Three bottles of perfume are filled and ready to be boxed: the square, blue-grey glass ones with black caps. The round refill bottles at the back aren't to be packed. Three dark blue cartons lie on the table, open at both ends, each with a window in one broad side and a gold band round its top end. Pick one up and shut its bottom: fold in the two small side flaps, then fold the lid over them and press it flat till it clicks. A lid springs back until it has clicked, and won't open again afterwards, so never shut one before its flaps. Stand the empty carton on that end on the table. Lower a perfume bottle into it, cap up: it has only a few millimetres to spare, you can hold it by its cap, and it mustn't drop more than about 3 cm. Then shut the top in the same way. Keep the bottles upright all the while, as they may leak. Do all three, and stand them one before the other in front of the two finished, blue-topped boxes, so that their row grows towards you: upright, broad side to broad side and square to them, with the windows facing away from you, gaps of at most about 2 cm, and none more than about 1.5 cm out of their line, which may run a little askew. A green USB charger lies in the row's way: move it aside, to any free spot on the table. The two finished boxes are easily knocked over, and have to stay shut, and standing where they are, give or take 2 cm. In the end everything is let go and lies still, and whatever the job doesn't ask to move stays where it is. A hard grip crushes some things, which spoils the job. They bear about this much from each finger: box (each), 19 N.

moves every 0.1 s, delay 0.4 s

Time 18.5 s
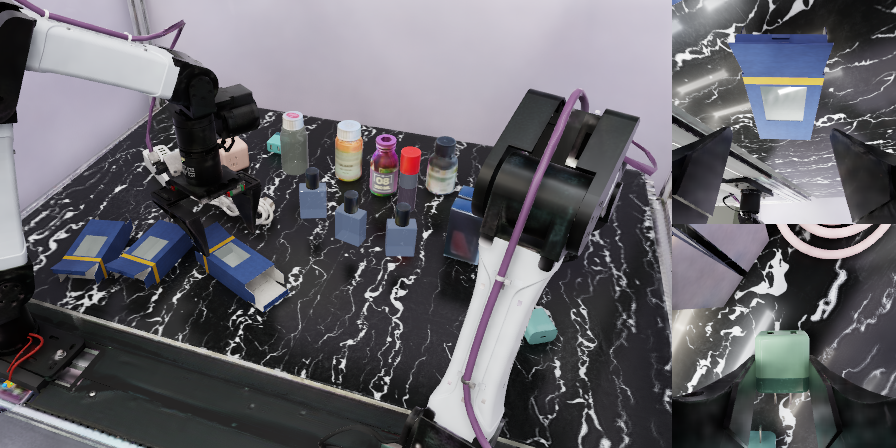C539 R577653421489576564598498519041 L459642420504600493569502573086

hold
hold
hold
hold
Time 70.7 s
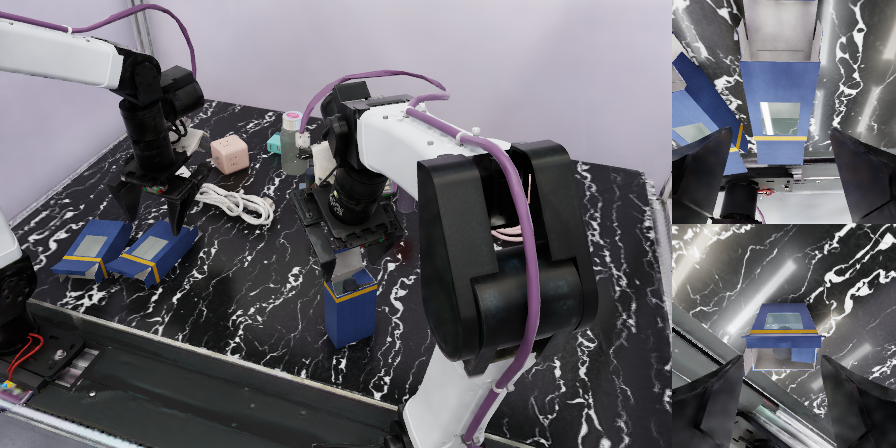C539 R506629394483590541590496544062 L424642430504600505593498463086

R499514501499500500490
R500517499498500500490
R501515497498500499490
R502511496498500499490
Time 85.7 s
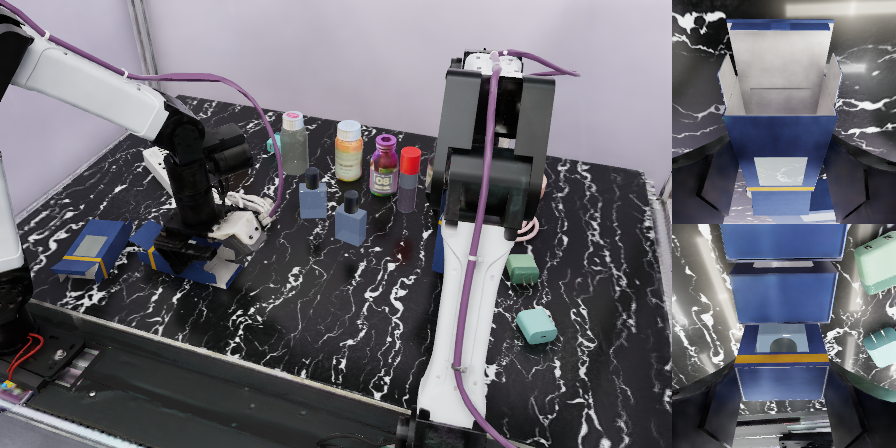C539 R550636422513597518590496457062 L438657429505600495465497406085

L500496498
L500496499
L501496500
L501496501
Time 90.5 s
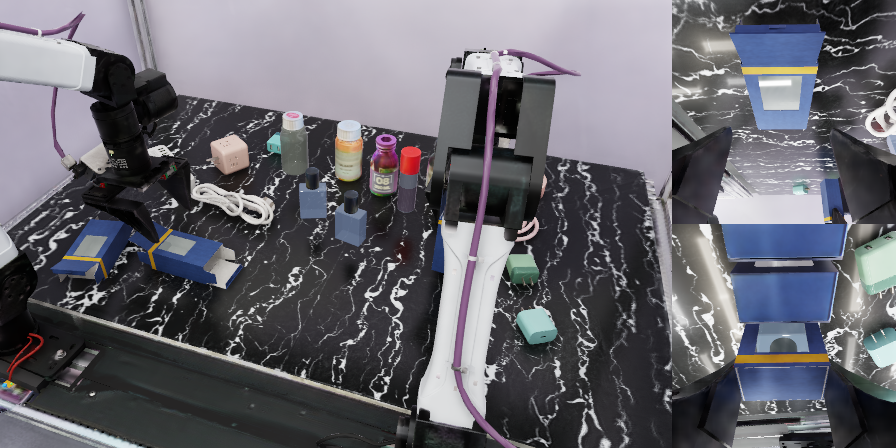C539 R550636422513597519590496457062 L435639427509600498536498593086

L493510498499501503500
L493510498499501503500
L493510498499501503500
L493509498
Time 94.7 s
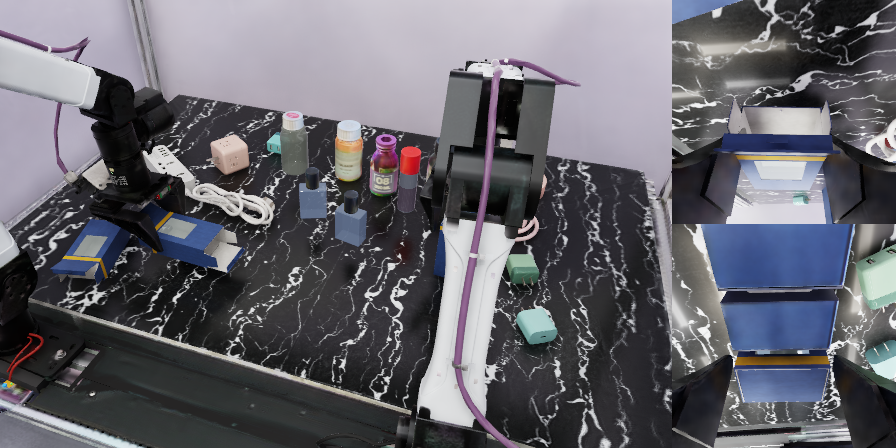C539 R552641424513597519590496456086 L436646427510599499542496591062

R497472488495500501500 L541468484506525487500
R497469487494500501500 L532475487505520490500
R500460494498499499500 L533474488505520489500
R502457498500498498500 L534474488505520489500
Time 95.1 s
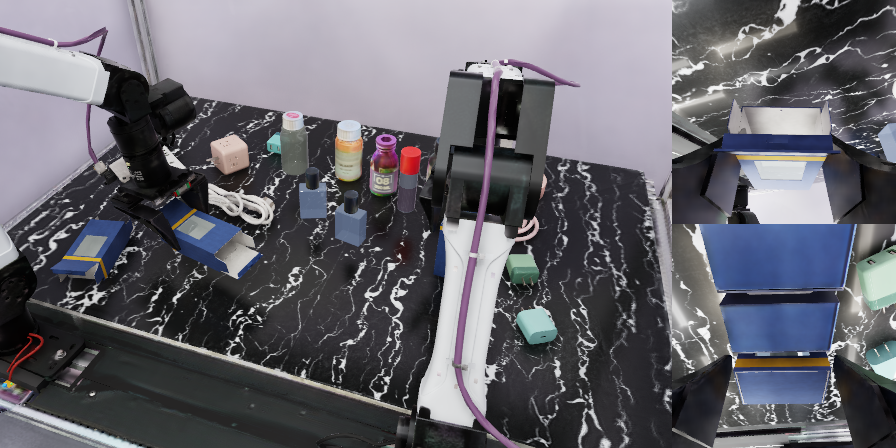C539 R552641424513597518590496456086 L446640422520598501560487579062

R503463499 L531477489504518490500
R500461498503496495500 L532478489504518490500
R495461494504494493500 L531480490504518490500
R492457493505492492500 L532480489504518490500
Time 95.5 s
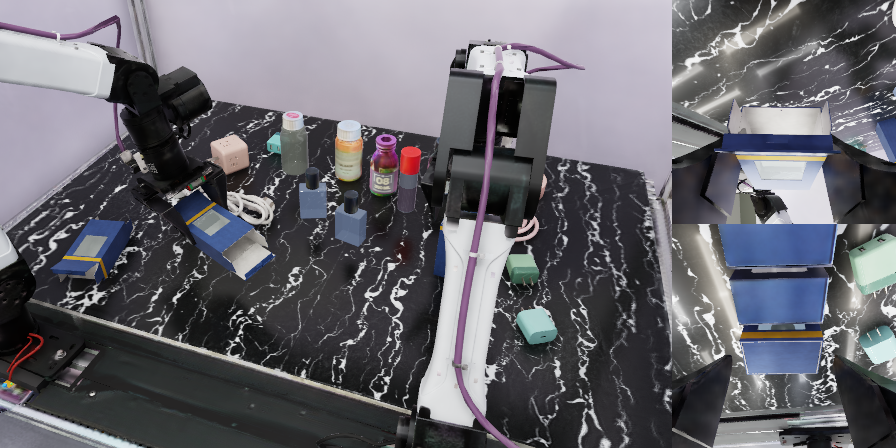C539 R552631424513598518590496457086 L453634418527596501572479567062

R486446493510491489500 L535478488504520489500
R477437494514490488500 L536477488505520488500
R473436491515490487500 L535477489505520488500
R469444488514490487500 L535477488505520488500
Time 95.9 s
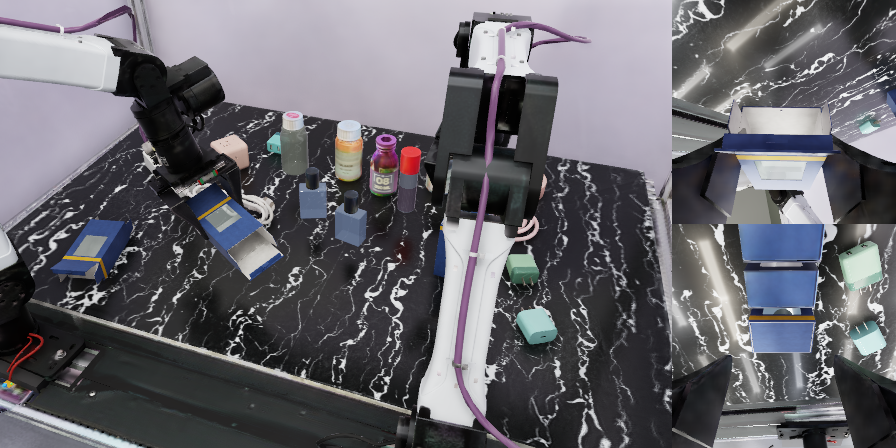C539 R552625424514597520591495459086 L459630416533594499579473555062

R468456485512491488500 L536476488505520488500
R468466484510492488500 L535477488505520488500
R466471485511492488500 L535477488504519488500
R465471487513493488500 L535477488504518488500
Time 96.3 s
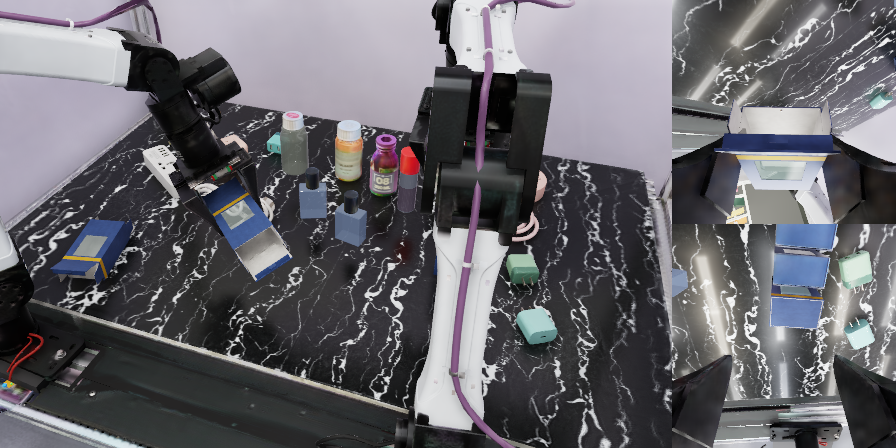C539 R544609424520592535594492468086 L466626413539592497584466542062

R466472487514493488500 L535477489504516488500
R466472487515494489500 L527482490503513490500
R465474487516495489500 L520486492503510492500
R466477487515496490500 L514489495502507493500
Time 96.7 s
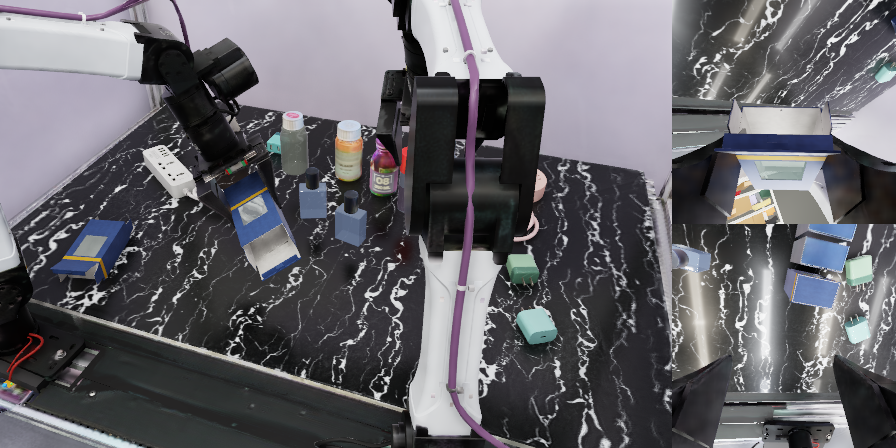C539 R533603419523587543597485479086 L473622411545589494586459529062

R465479486516496490500 L513489496502506494500
R466480486516496491500 L513489496502505494500
R467482485516497491500 L513489496502505494500
R467482484517497492500 L511491497501505494500
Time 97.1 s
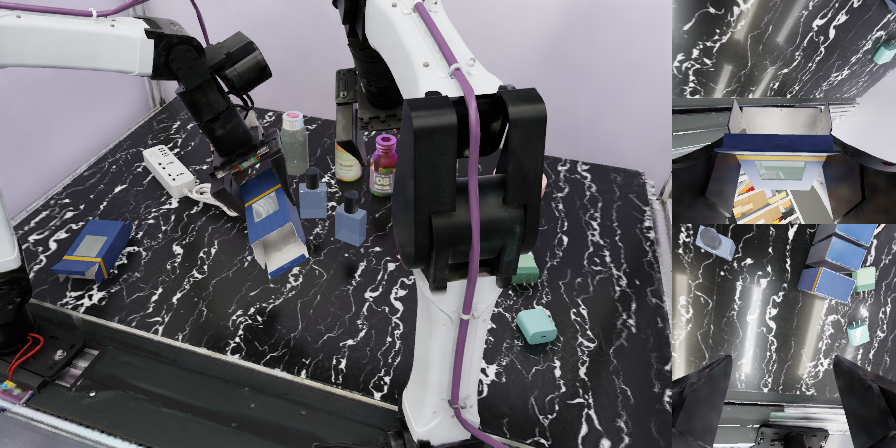C539 R519598414525581554597477489086 L476620410547588492587456523062

R467484484517497492500 L507494498501503496500
R468486483517497493500 L504498500
R468487482518497493500
R469488481518497494500
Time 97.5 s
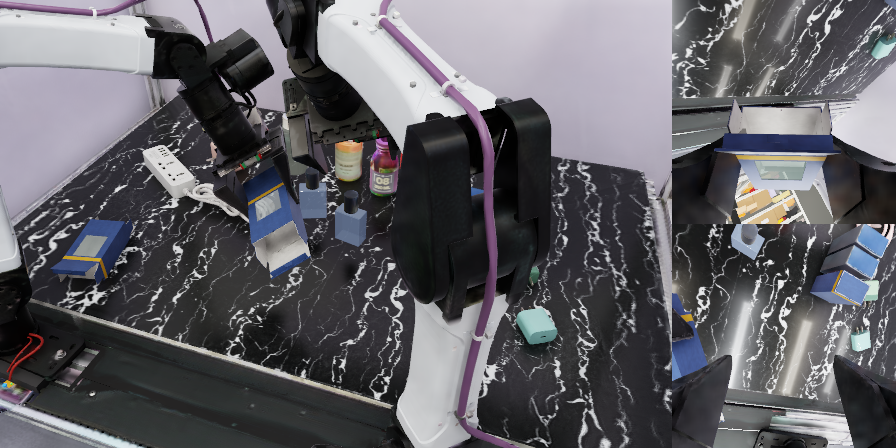C539 R506596409525573564595470498086 L478619409550586491586452519062

R470489480518497494500
R472491478518496495500
R474494476518496495500
R478496476517496496500
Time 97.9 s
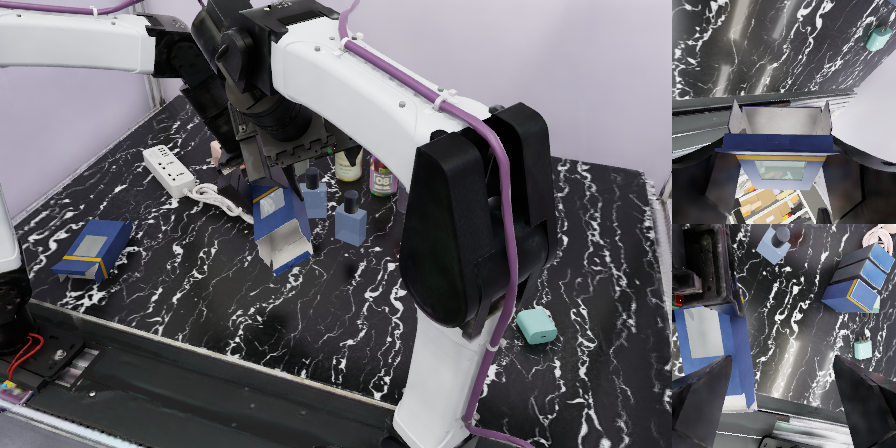C539 R493596402523565573592462505086 L479618409552585491585450518062

R487492484515499499500
R496493487513500499500
R503495488512500500500
R505497485511499499500
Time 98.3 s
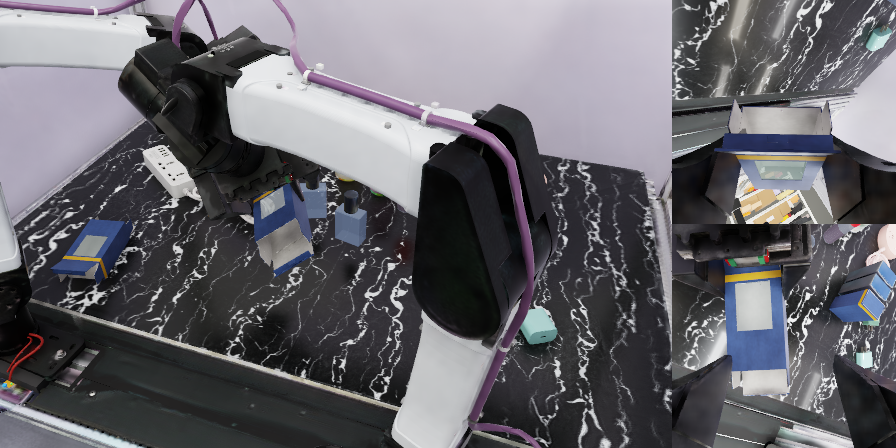C539 R482599393518556581588454512086 L480618409552585491585450518062

R503497485510498500500
R502494489509499500500
R503494492509500501500
R503493493508501501500
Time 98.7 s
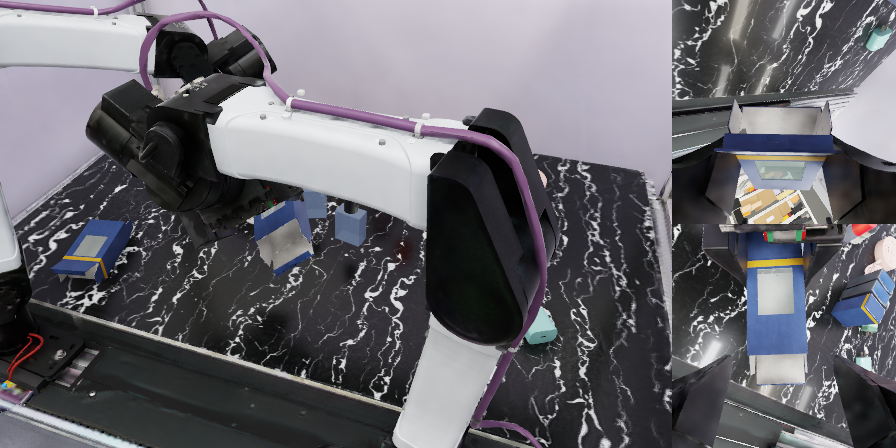C539 R480602388516552584585450514086 L480618409552585491585450518062

R503494493508501501500
R503493493508500501500
R504494493507500500500
R505493495507501501500
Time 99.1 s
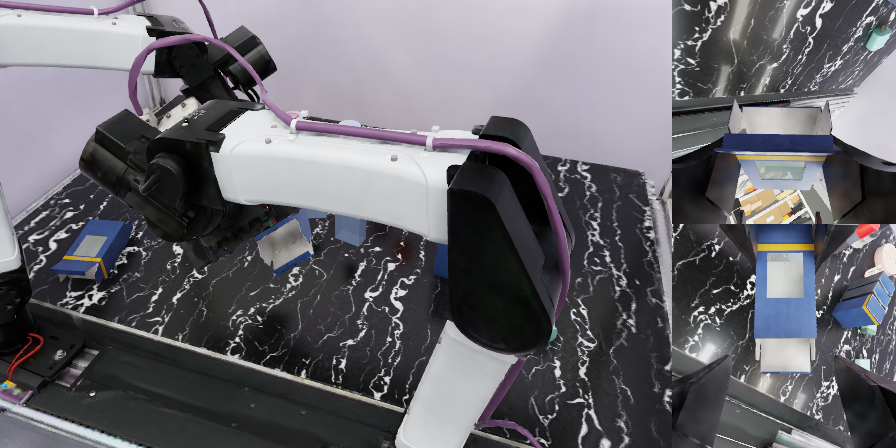C539 R480604385514550586584448516086 L480618409552585491585450518062

R504490498507502502500
R505490499507502502500
R505489500507502502500
R505489499507502502500
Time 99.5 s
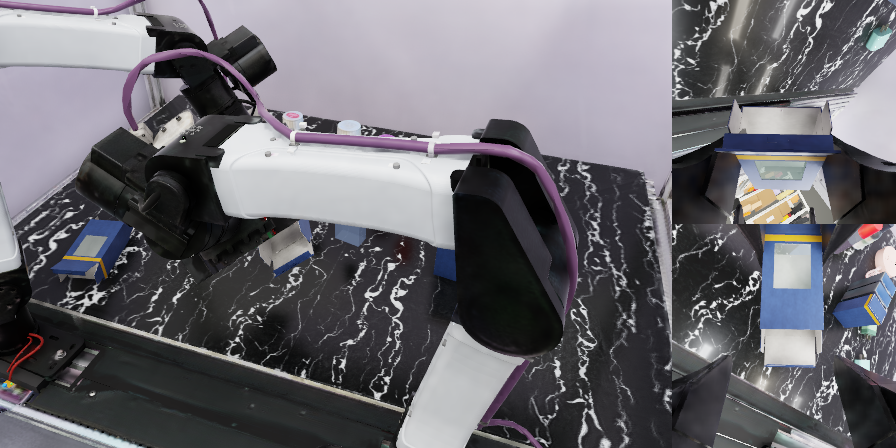C539 R479605383512549586583447518086 L480618409552585491585450518062

R504489500507502502500
R504490500506502501500
R503494501504502501500
R502498501
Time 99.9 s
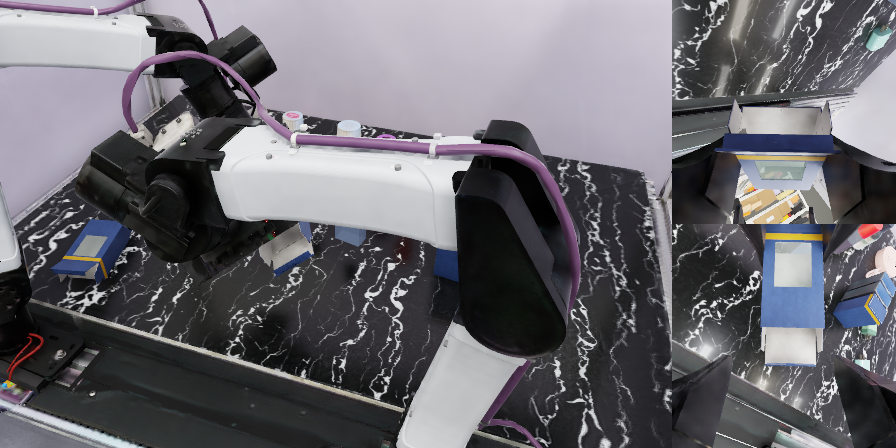C539 R479605383513548587583447517086 L480618409552585491585450518062

hold
hold
hold
hold
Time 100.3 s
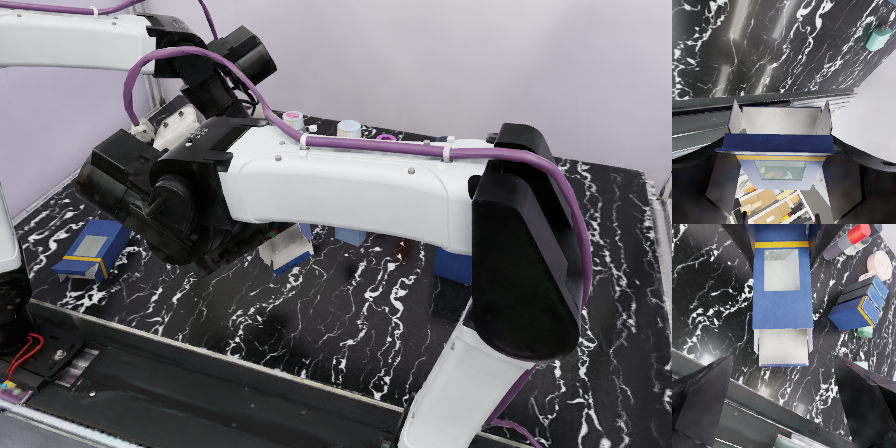C539 R480603383513543589584448513086 L480618409552585491585450518062

R495504511499497501500
R490507523500495502500
R494511531499496502500
R497512535499497502500
R500514527498496502500
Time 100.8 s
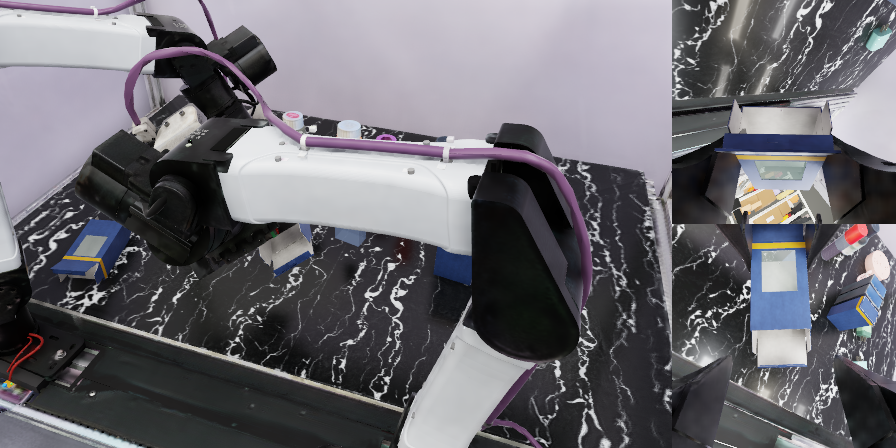C539 R480603383513543589584448512086 L480618409552585491585450518062

R500517518498495501500
R503519509497496500500
R505516504497497501500
R505512502498498501500
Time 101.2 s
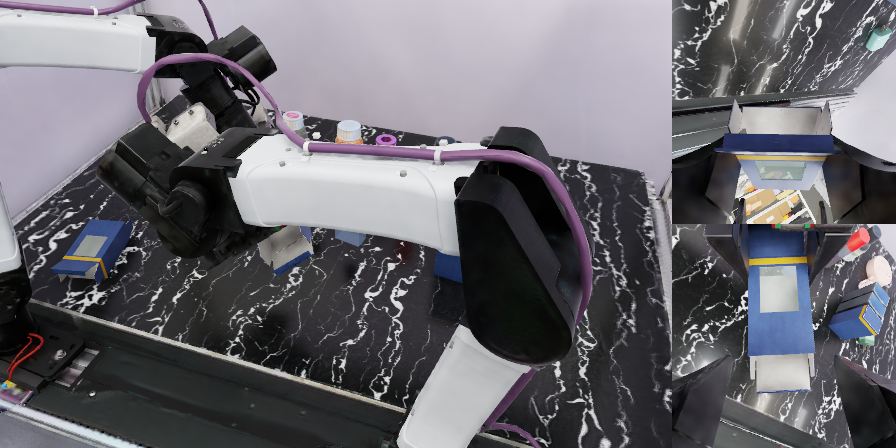C539 R482607391514542590585448511086 L480618409552585491585450518062

R504508498498498502500
R502505495498498502500
R501503494498498502500
R500502495498498502500
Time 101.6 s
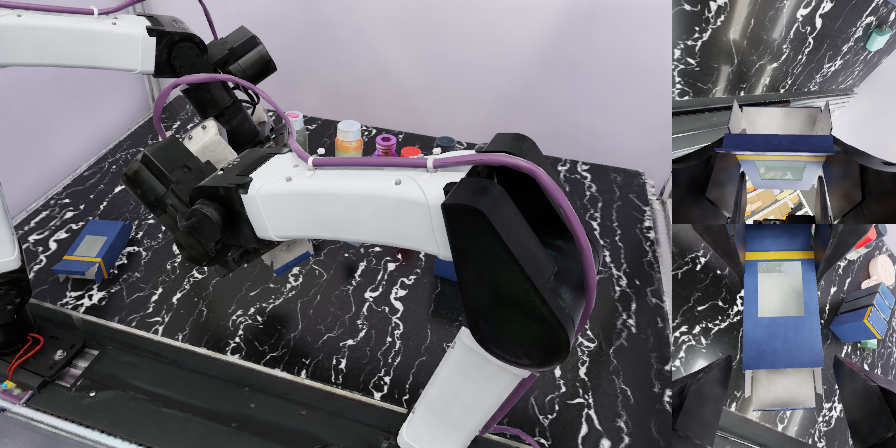C539 R484613393515543589583446512086 L480618409552585491585450518062

R500503493498498501500
R499503491497497501500
R498503489497497501500
R499503490497498500500
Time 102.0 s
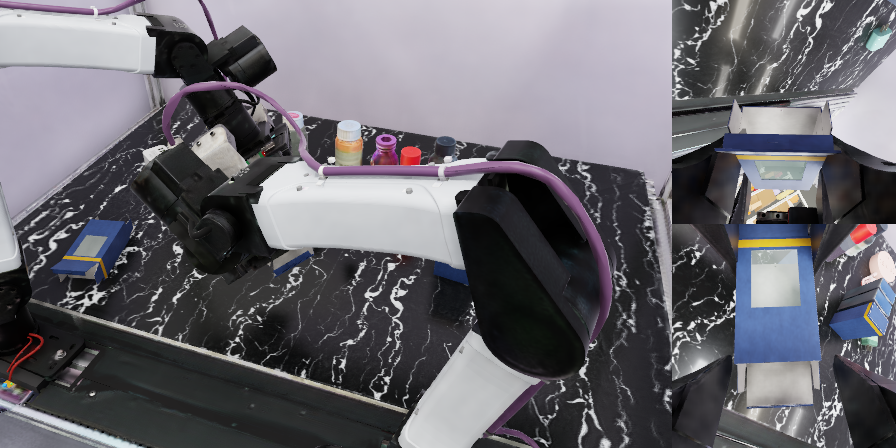C539 R486613392515542589584447512086 L480618409552585491585450518062

R500504493497498500500
R501504495
R502504497
R501503497
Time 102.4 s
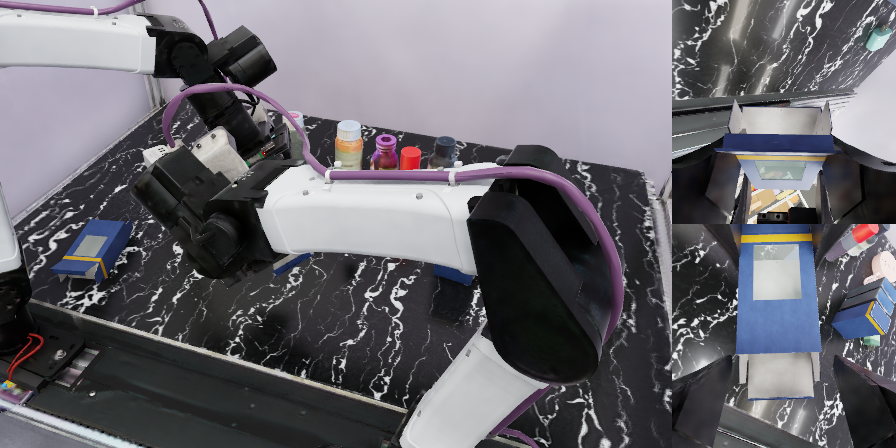C539 R485613389512542590584448513086 L480618409552585491585450518062

R500503498
R500503498
R500503498
R499502499
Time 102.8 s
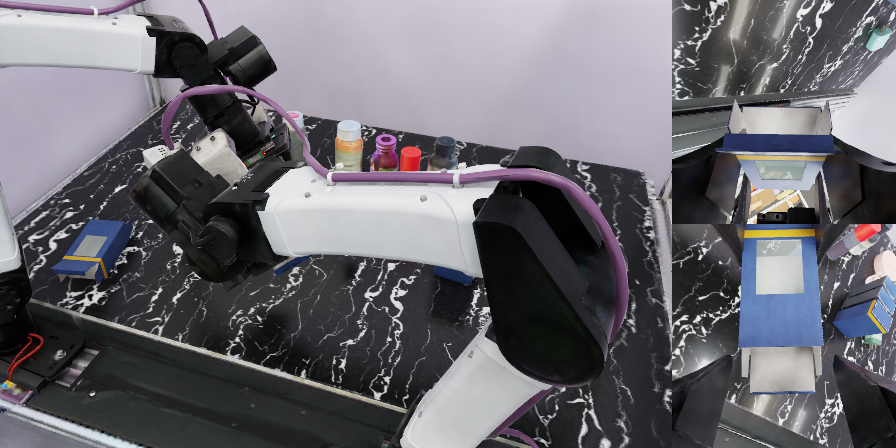C539 R485613389512543590584448513086 L480618409552585491585450518062

R499501499
hold
hold
hold
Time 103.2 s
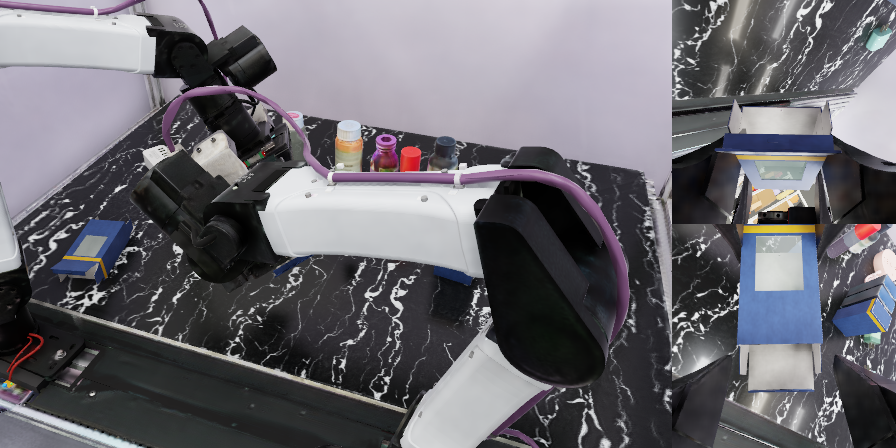C539 R486614388512544589584447515086 L480618409552585491585450518062

hold
hold
R500499501501501500495
R500499501501501500495
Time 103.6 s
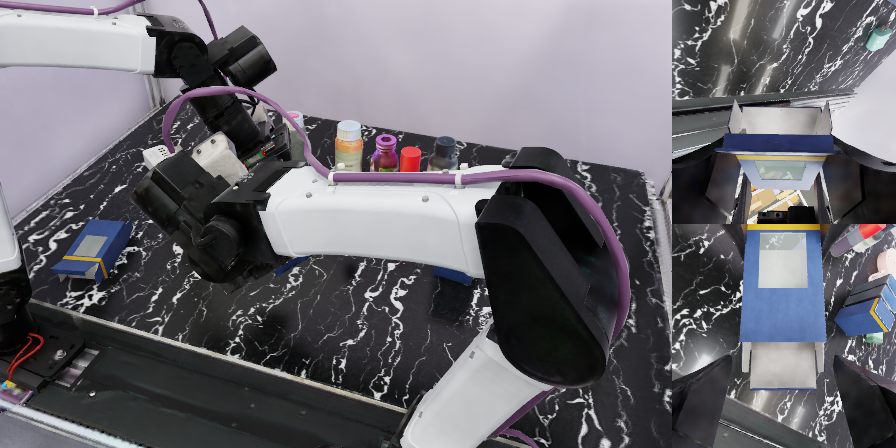C539 R486614388511545589584448516086 L480618409552585491585450518062

R500499501501501500490
R500499501501500500490
R500499501501500500490
R500499501501500500490
R500499501501500500490
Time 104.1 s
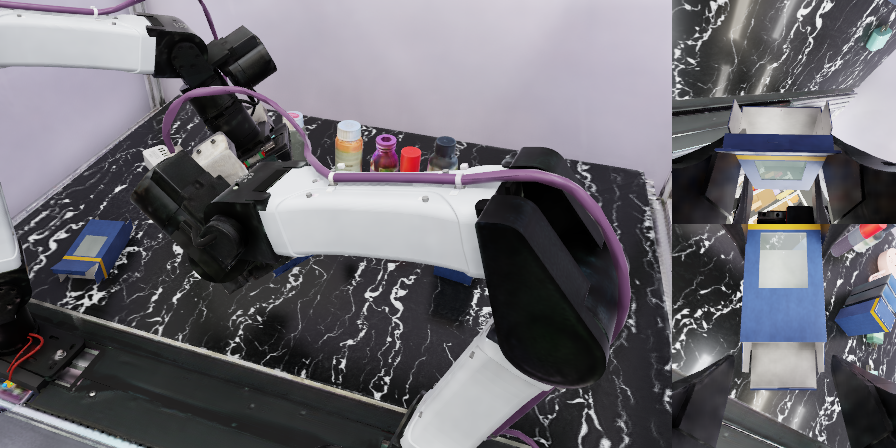C539 R486614388511545589584448516080 L479618409552585491585450518062

R500499501501500500490
R500499501501500500490
R500499501501500500490
R500500501501500500490
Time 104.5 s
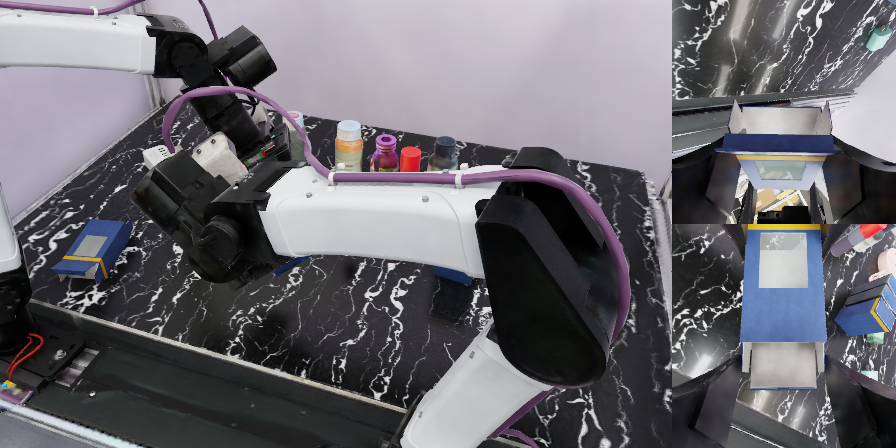C539 R486614388511545589584448516067 L479618409552585491585450518062

R500500501501500500490
R500499500500500500490
R501499500500501499490
R501499500500501499490
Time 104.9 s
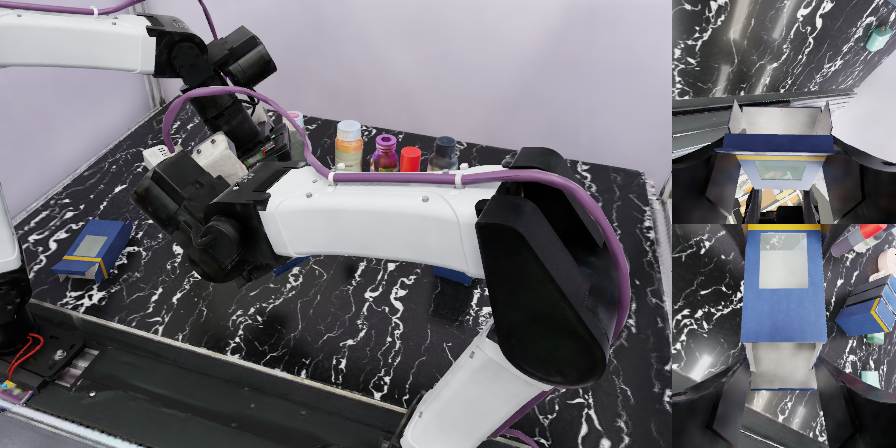C539 R485614388511545589584448516052 L479618409551585491585451518062

R501499500500500499490
R500499500500500499490
R500499500500500499492
R500499500500500500495
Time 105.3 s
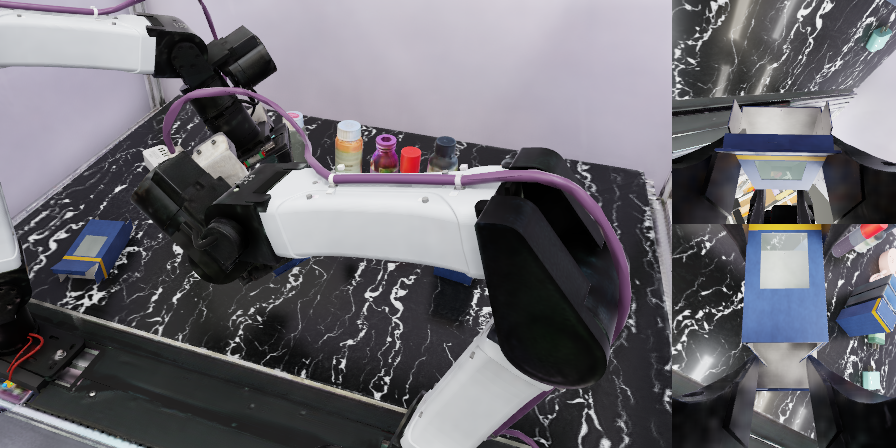C539 R485614388511545589584448515039 L479618409551585491585451518062

hold
hold
hold
hold
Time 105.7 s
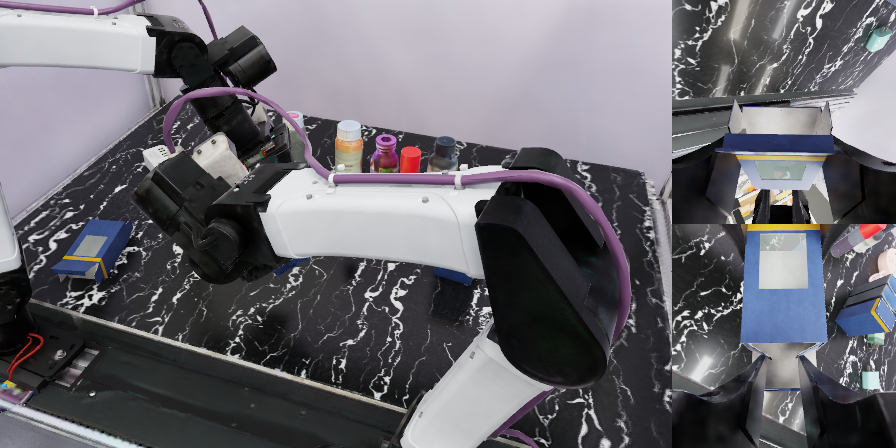C539 R486614388511544589584448515026 L479618409551585491585451518062

R498500506
R496501513
R497502515
R496502515
R495501511
R493501507499499503500
R498499491498501502500
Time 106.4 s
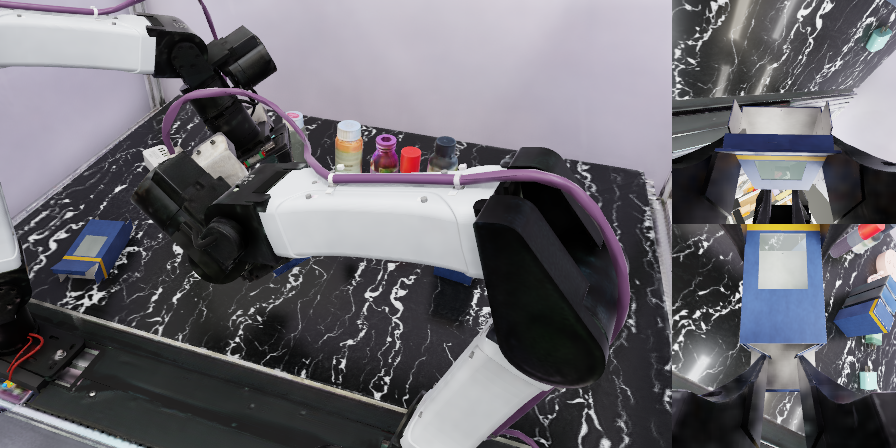C539 R486614390513544589583446515026 L479618409551585491585451518062

R503496479498503502500
R507494471498504501500
R509492472499505501500
R506489476500504502500
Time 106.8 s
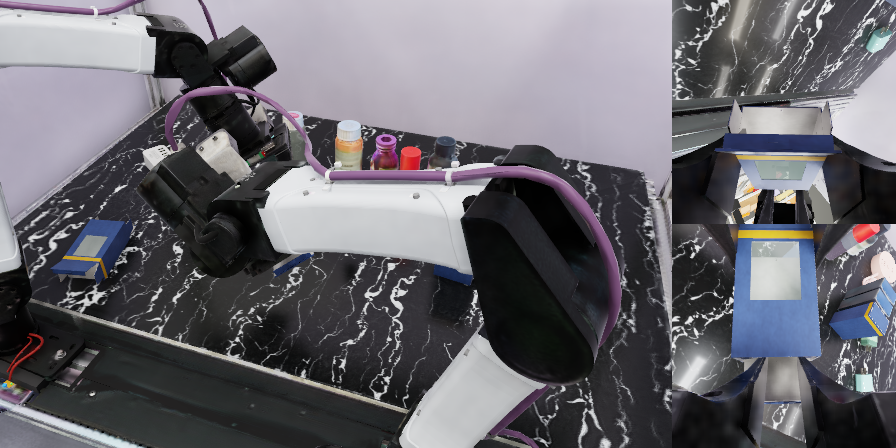C539 R487614391514544589582445514026 L479618409551585491585451518062

R502487482501503503500
R497487484502501503500
R496488487502500504500
R497490490502500503500
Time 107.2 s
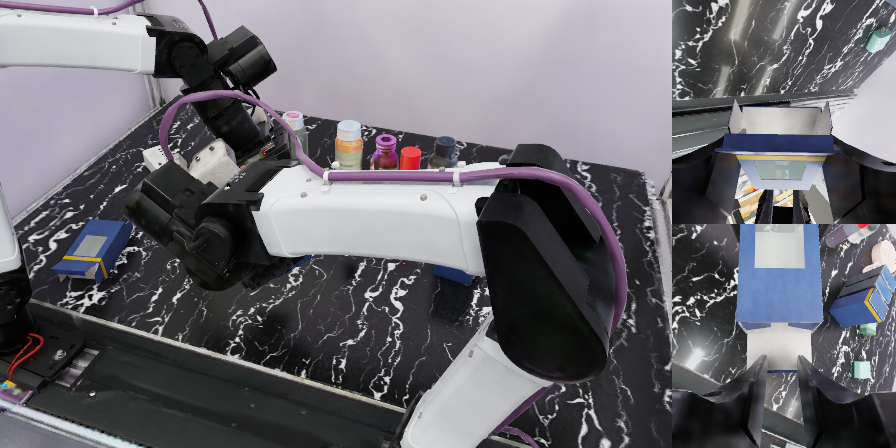C539 R488613383516546587582445514026 L479618409551585491585451518062

R497491492501500503500
R496490493502500503500
R495490493502500504500
R495491493502500503500
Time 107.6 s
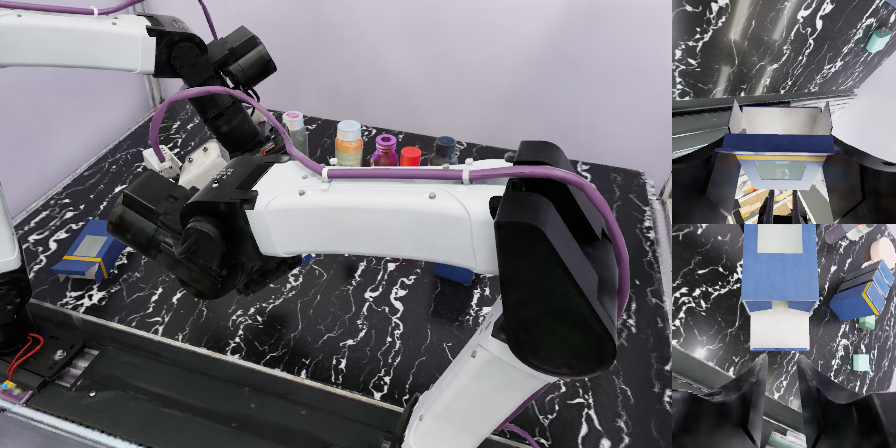C539 R486611379514546588582445515026 L479618409551585491585451518062

R497493495501501503500
R499494497
R500496499
R500497500
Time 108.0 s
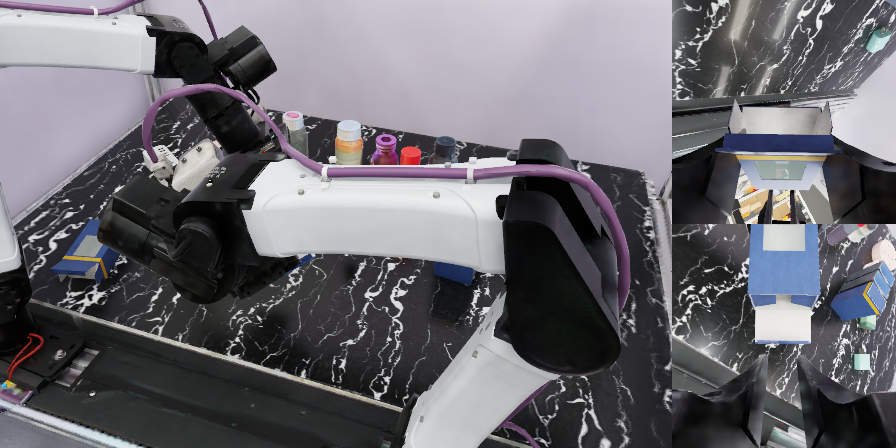C539 R485609377512545588583446516026 L479618409551585491585451518062

R499497500
R499497500
R499497500
R499498500
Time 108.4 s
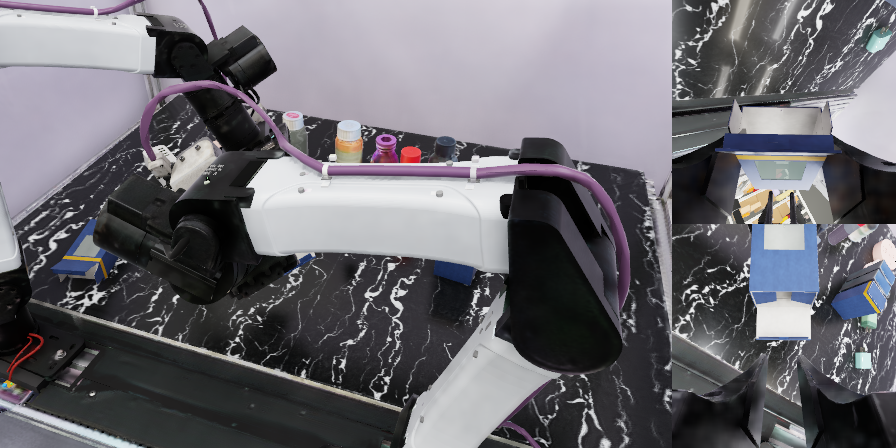C539 R485609376512545588583447516026 L479618409551585491585451518062

hold
hold
hold
hold
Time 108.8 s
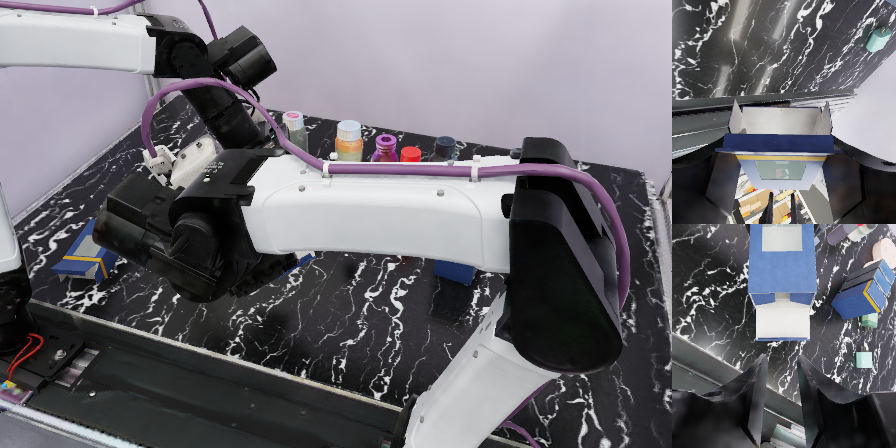C539 R485608376512545589584448515026 L479618409551585491585451518062

R507488504496504501529
R515476507491509503529
R516475508490509504521
R520478512488511507500 L496500499503505497500
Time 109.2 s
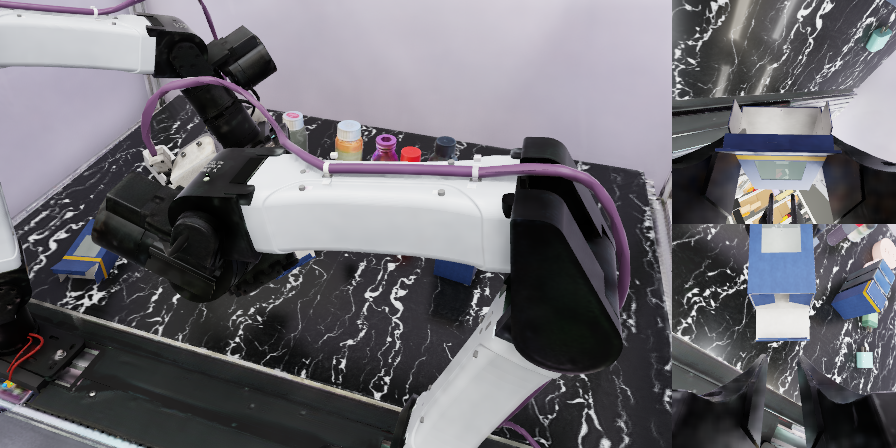C539 R485608376512545589584448515026 L479618409551585491585451518062

R521485513487509507500 L493499498506509495500
R518487515487509508500 L491500498507511494500
R518489520488508510500 L490499497509513492500
R519493523488507510500 L490498497510514490500
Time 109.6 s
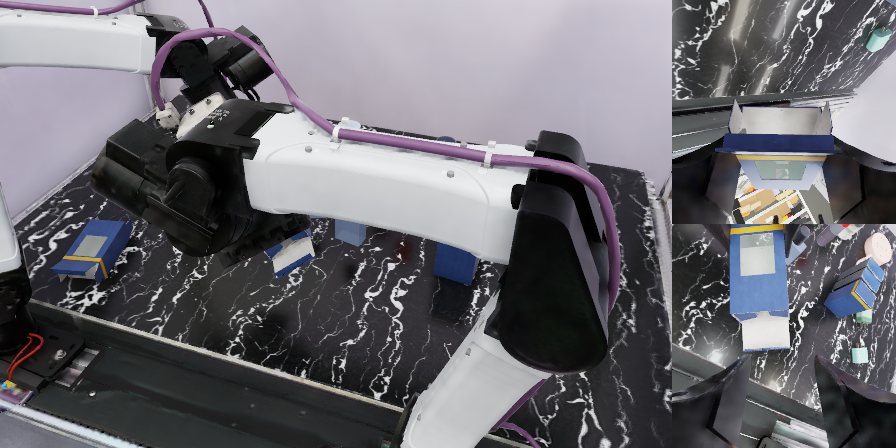C539 R487598380517547586588454508055 L479618409551585491585450517062

R520497524489506509500 L491499497510514490500
R519502527490506510500 L492498497510514490500
R518507529491506511500 L494498498510514490500
R517510532492506512500 L494499499510514490500
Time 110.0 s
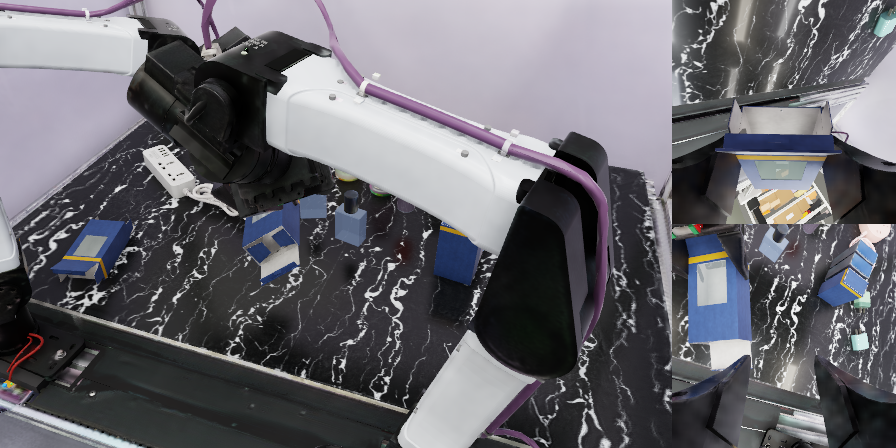C539 R495591387524555580593464497055 L476619407555583490584445504062

R514513536493506513500 L494500498510514490500
R511516539494506514500 L494499497510514490500
R510518540495506514500 L495499497511514490500
R507522541495507514500 L496498496511514490500
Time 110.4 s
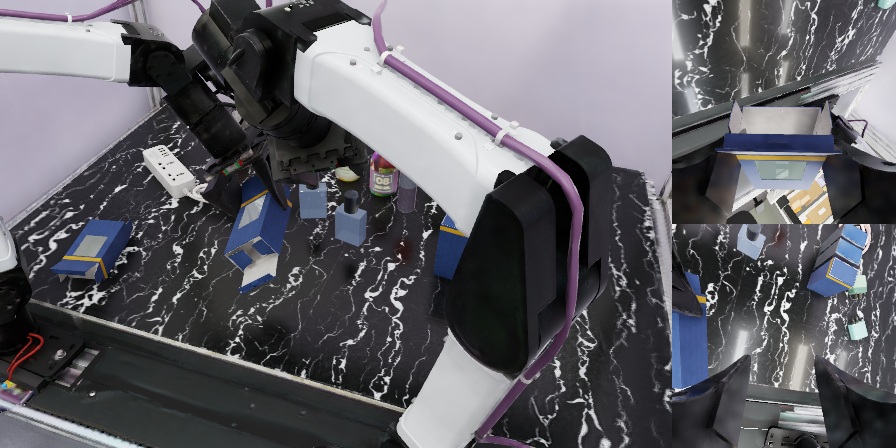C539 R505591395532563571594469485055 L474619405560579488578439488062

R505524541496506514500 L497499495511514489500
R503524541497506514500 L498499494510514490500
R501527541497507515500 L499500493510515489500
R499527542497508515500 L500499492511515489500
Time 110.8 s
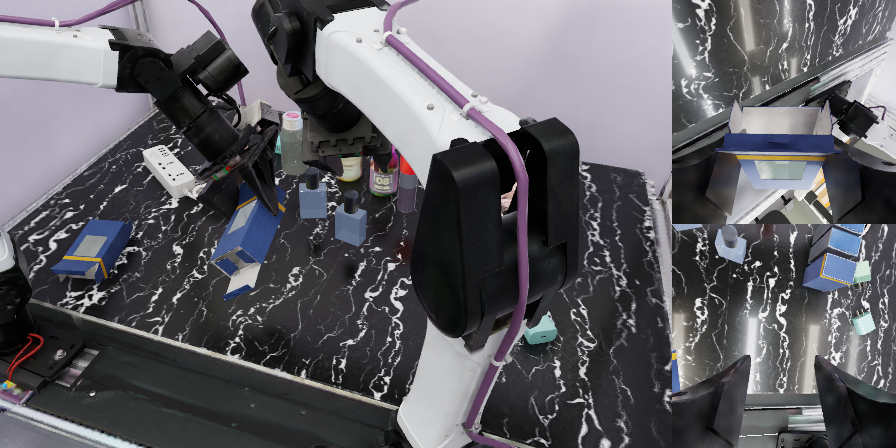C539 R512597406536570562593475474055 L471619403564576486571435472062

R497526541498508515500 L501500491511515489500
R493528540498508515500 L502499490511515489500
R491529539497509515500 L504498490511516489500
R490528537497509514500 L504499491510515489500
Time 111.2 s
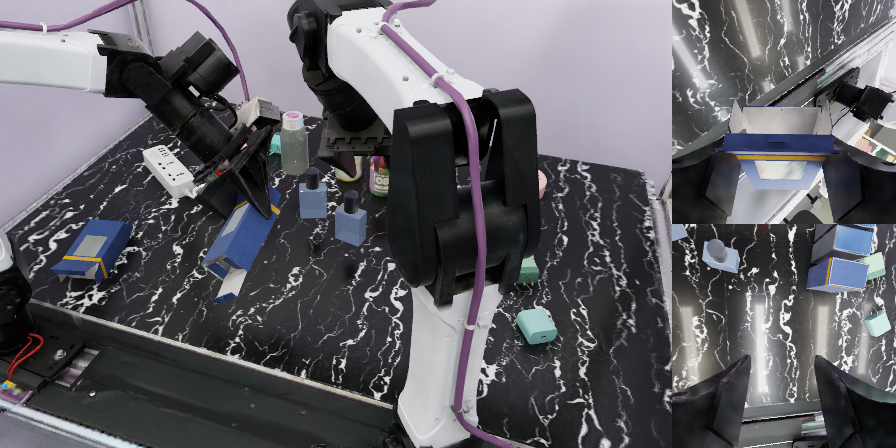C539 R516605416536577553592480466055 L470619402568572484561433458062

R488528538497508514500 L504500490510516489500
R487530534495508513500 L504501489511516489500
R487527529495507512500 L504500490510515489500
R486525531496506511500 L505500489511516489500
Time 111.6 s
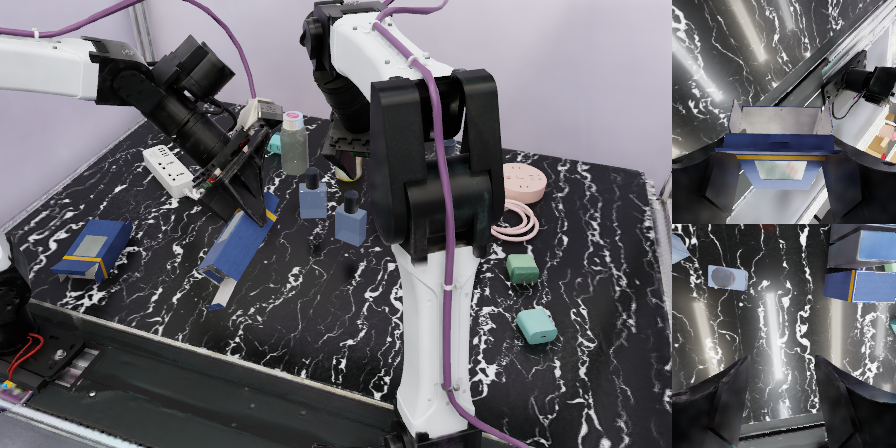C539 R515614428535582545590485458055 L470620400571568481549433444062

R485524531497505511500 L506500489511517488500
R487518527498504510500 L506500491510515489500
R492512516498503508500 L507500490511517488500
R496507503497501507500 L508501489512518487500
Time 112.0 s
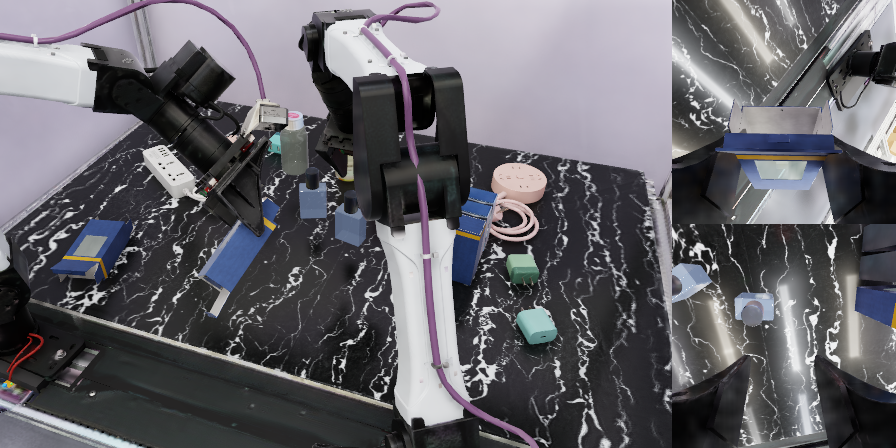C539 R511623439533586540587489452055 L471620398573564476535435433062

R498501498498500506500 L509502488513521486500
R499500499499500506500 L510504487514522486500
R499499500499500506500 L512505489514522485500
R499499500500500506500 L513508489514522486500
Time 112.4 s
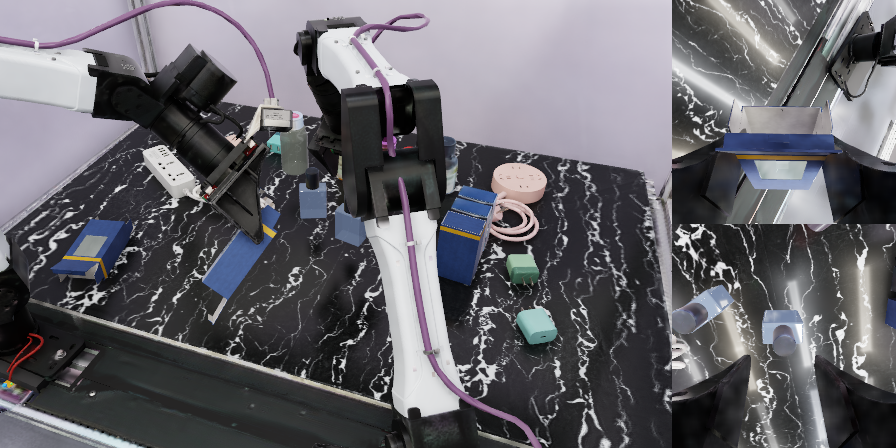C539 R509628446531587538586492449055 L472621396574560471519440422062

R499499500500500505500 L513512490514523487500
R499500500500500503500 L513513491514523487500
L514512492514523487500
L515509493514523486500
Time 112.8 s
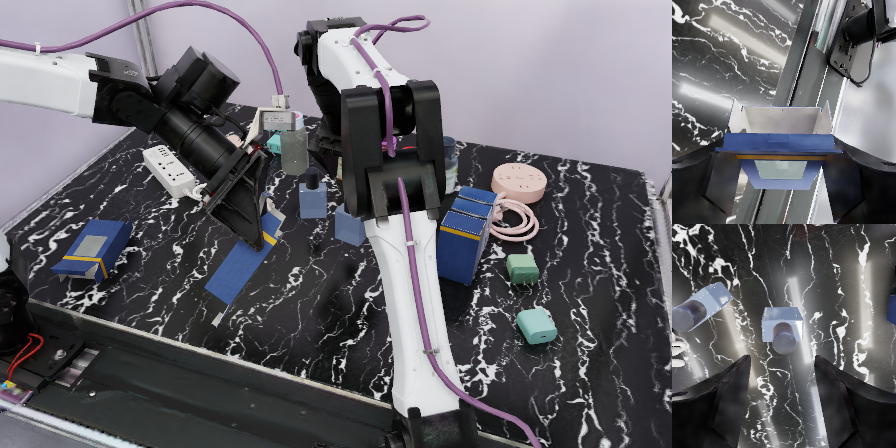C539 R508628446529588537586493449055 L476620394575555463495450414062

L516507494514523485500
L517504496514523484500
L519502497515524483500
L519501497515524483500
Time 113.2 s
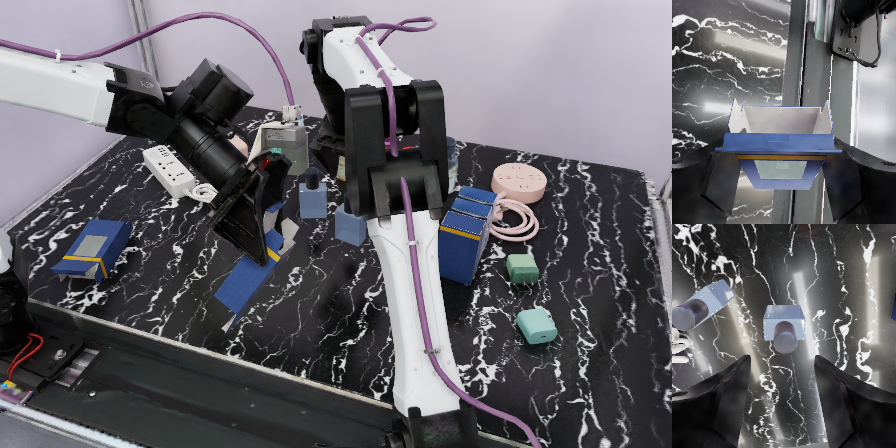C539 R508628446527589536586495449055 L479625392571553455472462412062

L520501497514524482500
L518502497513524482500
L516504498506518480500
L514504498499513478500
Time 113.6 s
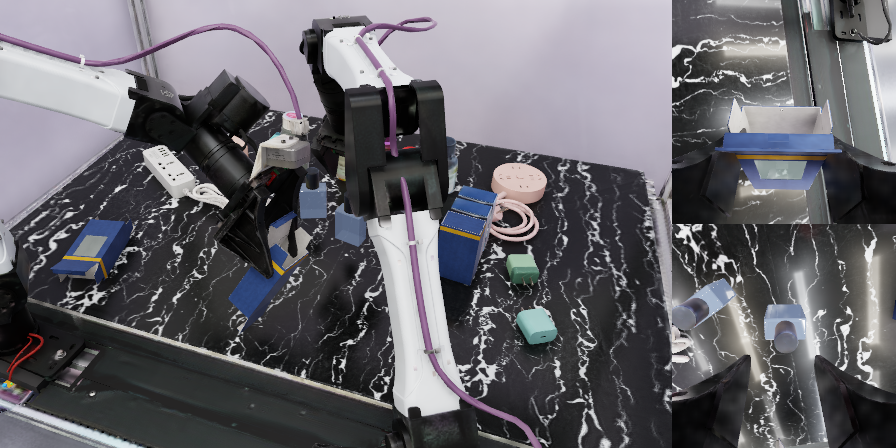C539 R508628446526589536586496449055 L484627393567552447451479416062

L509506499493508478500
R501498500 L505510499490506479500
R501498500 L501510506487503480500
R501498500 L498508509486502481500
